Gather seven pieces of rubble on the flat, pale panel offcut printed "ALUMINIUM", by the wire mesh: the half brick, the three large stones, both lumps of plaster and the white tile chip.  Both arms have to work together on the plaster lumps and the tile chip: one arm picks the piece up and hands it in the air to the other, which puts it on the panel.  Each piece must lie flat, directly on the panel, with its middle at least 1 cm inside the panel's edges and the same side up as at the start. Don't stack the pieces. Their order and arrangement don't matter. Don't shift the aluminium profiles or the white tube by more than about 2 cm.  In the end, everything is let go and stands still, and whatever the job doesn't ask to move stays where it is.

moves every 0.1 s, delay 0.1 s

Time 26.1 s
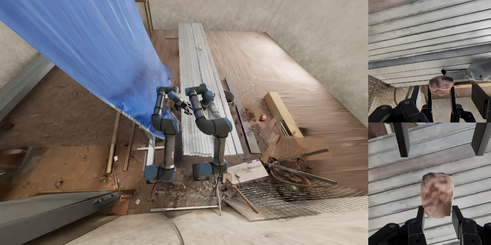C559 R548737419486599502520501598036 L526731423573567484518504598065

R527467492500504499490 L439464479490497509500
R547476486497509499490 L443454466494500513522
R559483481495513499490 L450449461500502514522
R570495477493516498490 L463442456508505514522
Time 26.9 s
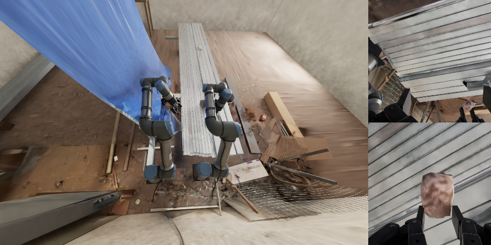C559 R588729406489599492549512587036 L497694397550586490527495596087

R569516472495518498490 L501431456531519503500
R568519471495517498490 L509432458534521499500
R567520471496517498490 L514433460534522497500
R566522470498518497490 L520435463534522493500
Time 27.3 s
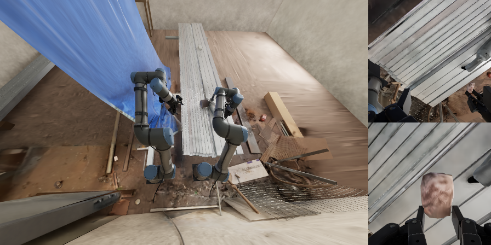C559 R613736396489599488567516573036 L499669382550585514549459577087

R566522469499518497490 L522437466533522492500
R565524467500518496490 L525438470532522488500
R564525467500517497490 L525438472530523486500
R563527466501518496490 L525436476529521482500
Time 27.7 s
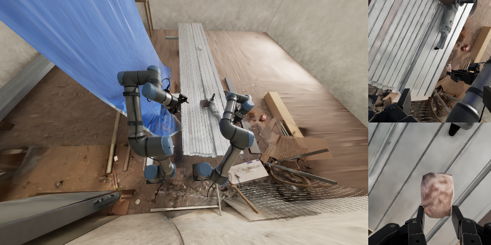C559 R637744384491599490582513556036 L508646370567568529557427537087

R562528466501517496490 L524435479529520480500
R561528464502517495490 L521434484529517478500
R560530463502517496490 L518433486529515477500
R557532462503517496490 L513433489529511477500
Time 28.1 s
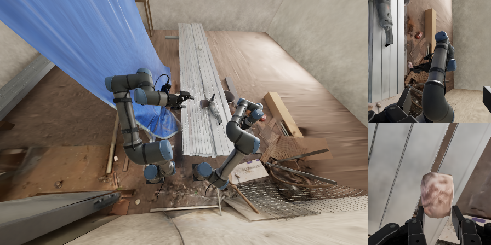C559 R656753373494600493591508540036 L515625364586540530542409500087

R556534462503517495490 L509433491530508476500
R554536460503517495490 L503435494530504477500
R552538459503517495490 L499436495530501477500
R547542457504517497490 L493438495530498477500
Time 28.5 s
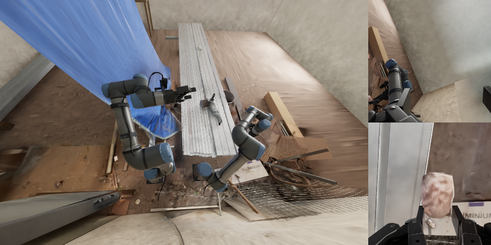C559 R676766359499600498598502519036 L518601361596501529513408462087

R544544457504516497490 L489440495530495476500
R538548456503516498490 L483441493529491477500
R534550455503516499490 L480444493528488477500
R527554454503515500490 L474445492527484477500
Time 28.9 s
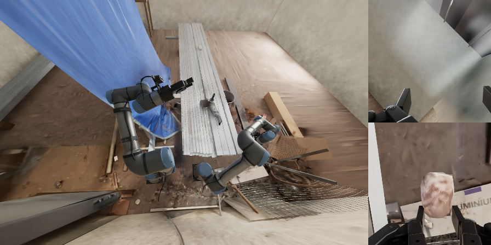C559 R693785341503600502600498496036 L513576359586458530492432427087

R524556454503515501490 L471447491526482476500
R518558455503514501490 L464450489523478476500
R515558455503514501490 L461452487521476476500
R510560456503513500490 L456457486517472477500
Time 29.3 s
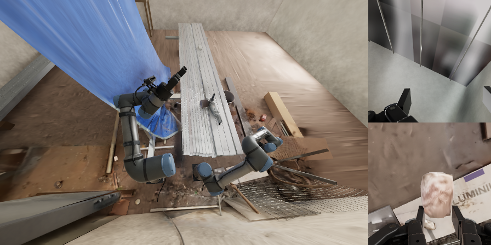C559 R701805325502600506598499478036 L500558356559426531497460409087

R509561456503513500490 L454460485514470478500
R506562457503513500490 L450466483509467479500
R504562457503512501490 L448468481506466479500
R501563459502512500490 L446474479501464481500
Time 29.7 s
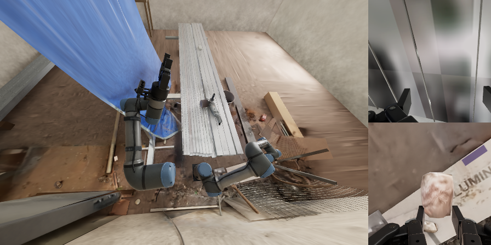C559 R703828309503600509593500463036 L482544350522409536526470408087

R501565460502511499490 L445478478498464482500
R499566464502510499490 L445484475492464484500
R499567466503509499490 L445488475489465485500
R498564475502507499490 L446492472484465488500
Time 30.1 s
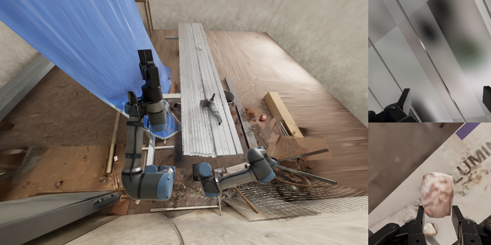C559 R703852296505599511587501451036 L462538342484412544556455430087

R499559482501505498490 L447495471482466489500
R499549492 L449500469478468491500
R500542496 L451503469476469492500
R501531500 L453507468472471495500
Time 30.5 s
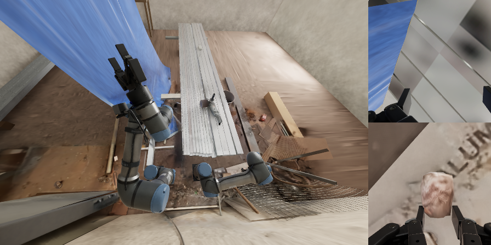C559 R702871291507599511585500448036 L443537332454429552570434472087

R501525500 L456509467470473496500
R501516500 L462511470472478498500
R502512500 L468510473475481498500
R502505500500500500522 L478507481482487499500
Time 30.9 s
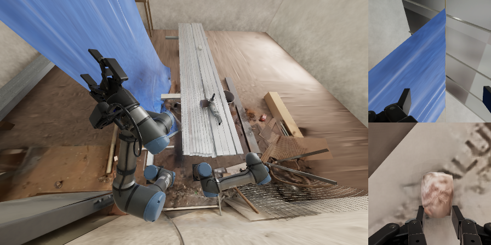C559 R702878291507599511585500448036 L428541321434450557569430518087

R501503500500500500522 L486504487487492500500
R500500500500500500522 L495502495495497500500
R500501500500500500515 L498501497
hold
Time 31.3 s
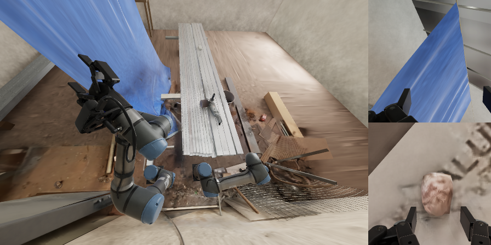C559 R702879291507599511585500448058 L425542318430457557567432531087

hold
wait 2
R501496500 L500497496503501499500
R500493499 L500495493506503498500
R500483499 L500489486514507493500
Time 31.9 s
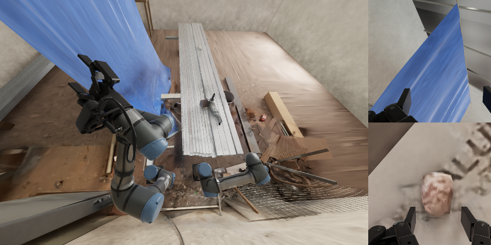C559 R702878291506599511585500448058 L425541317430456556566430528087

R500475499 L501486482519509490500
R501469499 L500483475527513486500
R501468498 L499485473530515484500
R497470498502498499500 L497487471532517482500
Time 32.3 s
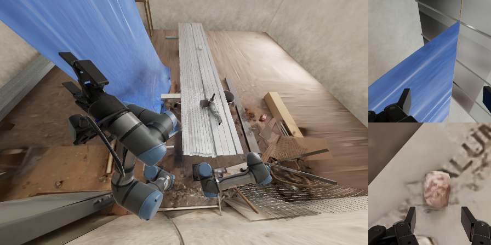C559 R702869291506599511585500448058 L425536309431450552556417495087

R493472498503495498500 L496488471532517482500
R486476500505489496508 L494492473531517482500
R482479500506485494508 L493494473531517482500
R475482500507480492507 L492497474531518482500
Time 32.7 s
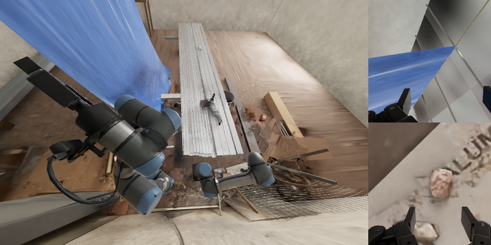C559 R697861291509598517591499458066 L423532298429446546530418452087

R472483500507478491500 L490499474531517482500
R468484500507475490500 L488503475531517481500
R467485500506475489500 L487506475531517480500
R466487499505475488500 L486511477531517480500
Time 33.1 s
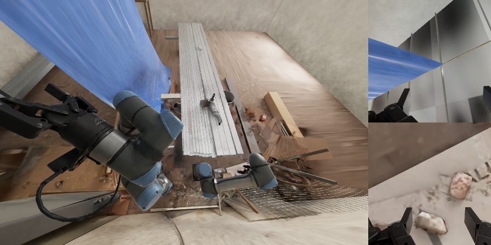C559 R686856290513595529599491486066 L418533289426447541499441420087

R466488500504476488500 L485513478531516480500
R465490499503475488500 L483518479530515479500
R463491500503475487500 L481521479530515478500
R462493499501475487500 L477526480530514476500
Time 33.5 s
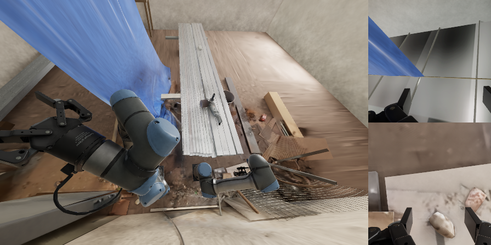C559 R674853290516592537597478513066 L413538281421451536473474407087

R461493499501476487500 L474528480531514475500
R459495498499475487500 L475536482530512474500
R456496498499475487500 L480541486528512475500
R452498496498475487500 L479550487526510473500
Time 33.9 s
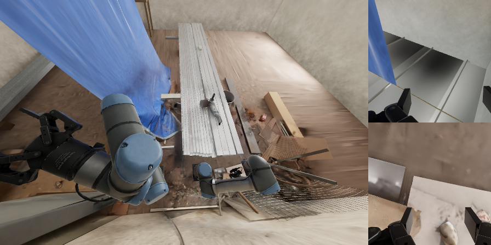C559 R657851289518588543580462545066 L403552274412466534457527414087

R450499495498475488500 L476554488526510472500
R448501492497476490500 L473562489526507470500
R447503491496478492500 L474565491525507470500
R447505487496483495500 L473572493524505468500
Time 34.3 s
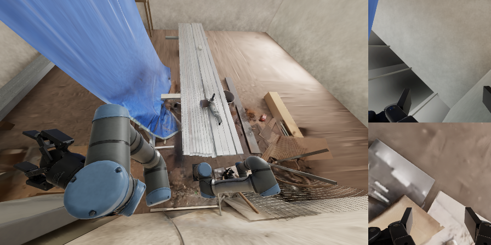C559 R638852287516588545557455568066 L394573269407488535466567434087

R447506486496486497500 L474575495522504468500
R447508482496491502500 L475578497520501467500
R447509481496495505500 L477579499518501468500
R449510476495501508500 L480580502516499467500
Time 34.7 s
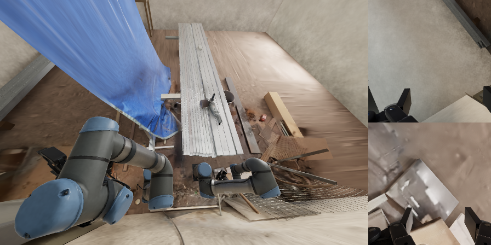C559 R621854282510590543547457577066 L385598268409513538493588454087

R450510474493503508500 L482580504514499467500
R455512467491505508500 L485581505513496467500
R458513463489504507500 L486582507512496467500
R465513456486501504500 L490582508509494466500
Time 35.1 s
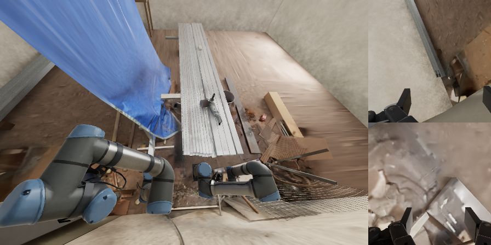C559 R602859270502594533555472579066 L378631270421546541537589473087

R467512454484496501500 L492581510507493465500
R475511452482489496500 L495581512505492465500
R479511453482485494500 L497582511504490465500
R487510461484482492500 L499582514501490465500
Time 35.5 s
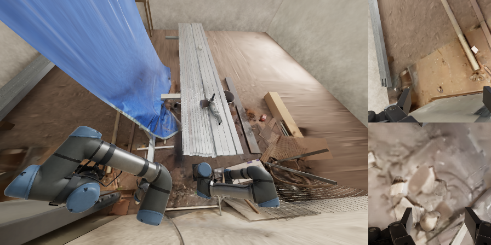C559 R593862255502599515548487587066 L376657273440570539570569483087

R491510469486483492500 L500582513498488465500
R496511481490485493500 L502581514495487466500
R498511487492488494500 L503581514493486467500
R500510494496493496500 L506572512492488472500
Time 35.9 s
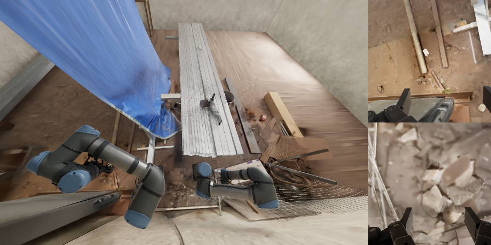C559 R590867244511599498527499596066 L376691279475592529596527497087

R499507497498496497500 L507563510491489476500
R500504499 L506543506493492484500
L505529504495494490500
L503512501498498496500
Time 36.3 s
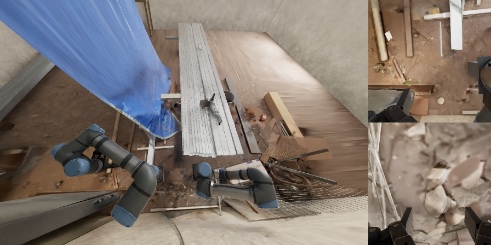C559 R590869243513599497523500597066 L378708281495598518600504507087

L502506501
L500501500
hold
hold
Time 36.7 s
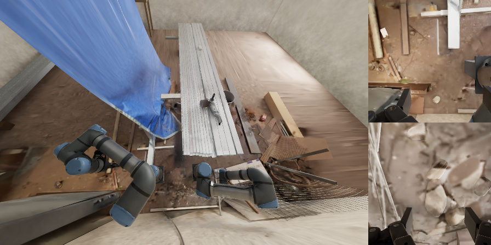C559 R590869243513599497523500597066 L379710282496598518600503507087

R501505500
R501510500
R503523500500501500500
R504532499
R505536499
R504532499500501500500
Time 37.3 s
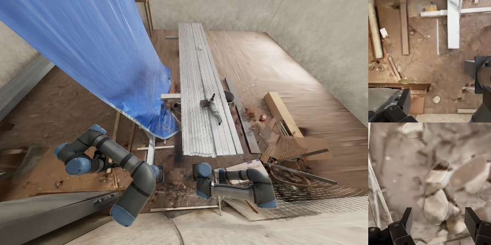C559 R592879243513599497524500597066 L379710282496598518600503507087

R503525499
R502520499
R501513499
R501509500
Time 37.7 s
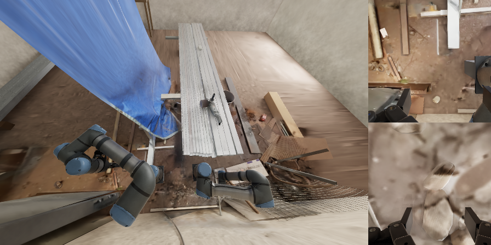C559 R592887242513599497525500597066 L379710282496598518600503507087

R501503500500500500460
R500500500500500500460
R500498500500500500460
R500498500500500499460
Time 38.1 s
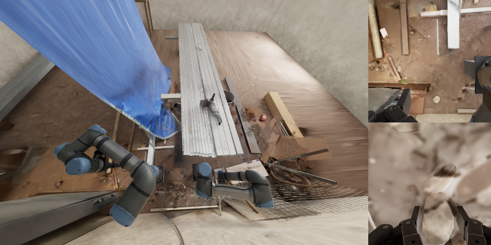C559 R592888242513599497525500597044 L379710282496598518600503507087

R501498500500500499460
R500498500500500500460
R500494500500500500460
R499489500
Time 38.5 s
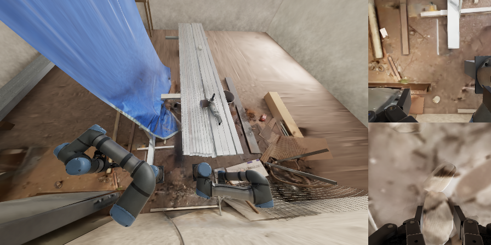C559 R592887242513599497525499597040 L379710282496598518600503507087

R498479501
R497472501
R495463501
R495460501
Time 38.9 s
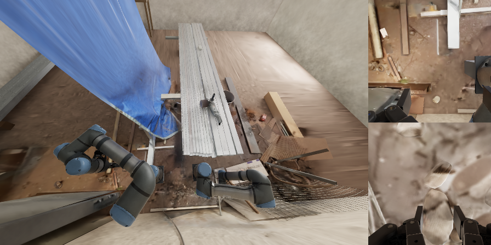C559 R591878243514599497525499597040 L379710282496598518600503507087

R496467501
R498478501
R499491500
R499496500
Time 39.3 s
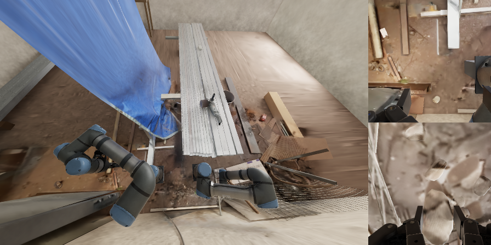C559 R590869243514599497525499597040 L379710282496598518600503507087

hold
hold
R497499502500497502490
R495500504501494504490
R489499511503486509490
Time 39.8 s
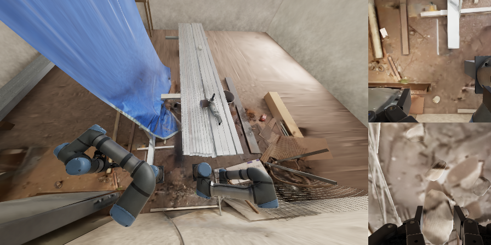C559 R589868244511599498522500598040 L379710282496598518600503507087

R486499516505481512490
R482494526510474515490
R481490532514471516490
R488481543519470515490
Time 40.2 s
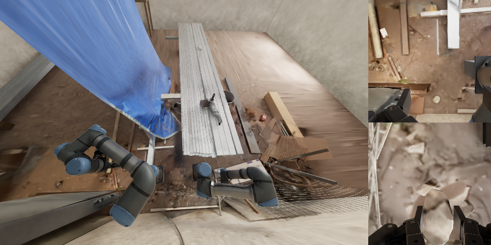C559 R583866252493599510493490599040 L379710282496598518600503507087

R496476550522471513490
R518472555523474508490
R536472554522476504490
R556473548518482500490
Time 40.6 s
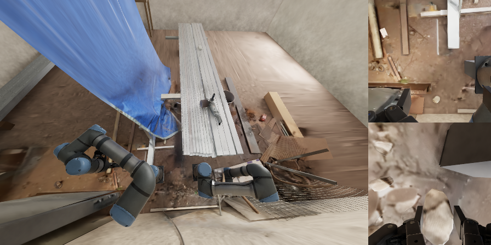C559 R585858268476593528467465587040 L379710282496598518600503507087

R563475542514486499490
R570477535510493498490
R572478531507496498490
R575481524504500497490
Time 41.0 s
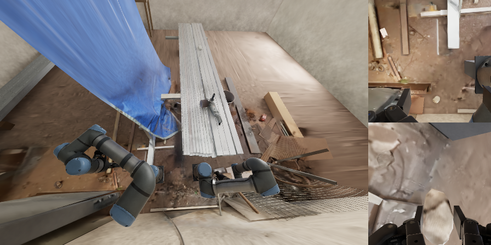C559 R611849284471587540453451573040 L379710282496598518600503507087

R577482520501501497490
R579486513498504497490
R580488508496505497490
R581493502493508496490
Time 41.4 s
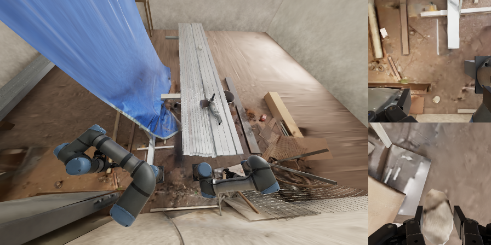C559 R640843290476588540454453576040 L379710282496598518600503507087

R580497499491509495490
R580501495489511495490
R580502493488511494490
R580505491487513494490
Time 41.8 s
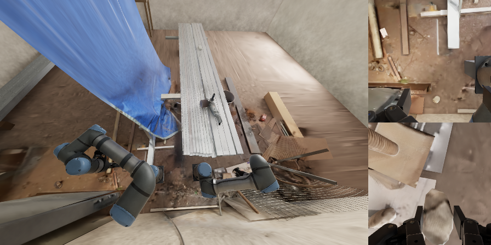C559 R670842288487594531462466586040 L379710282496598518600503507087

R580506490487513493490
R579511488487515492490
R579513488487515491490
R575523488487516490490
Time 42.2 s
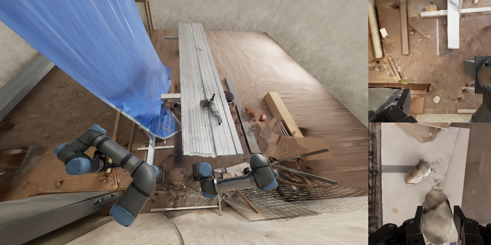C559 R699845284501599516476485596040 L379710282496598518600503507087

R573531488488515490490
R555546490491512492490
R541555493494509495490
R518556497497505498490
